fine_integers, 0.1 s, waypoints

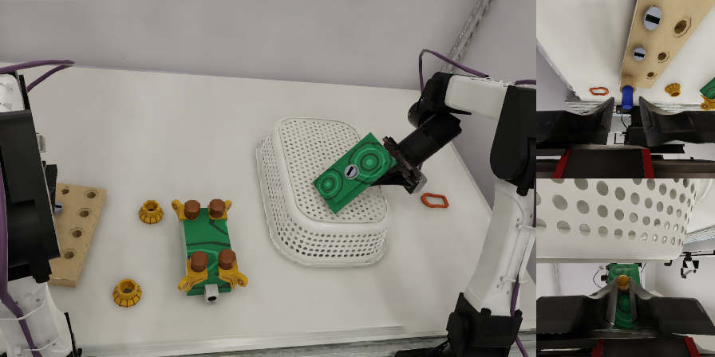R 314 -194 128, -23 69 -69, -95 -32 0, 22. L 218 370 88, 1 1 -100, 10 -100 -1, 50. Camera -249 190 731, 66 -24 -71, -15 -97 19
31444,-19420,12763,-20515,14767,8781,2185,21843,36988,8751,-31320,-1495,-153,5022

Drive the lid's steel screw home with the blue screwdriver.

31463,-19422,12782,-20484,14724,8742,0,21634,36837,8074,-31487,-1370,-334,5062
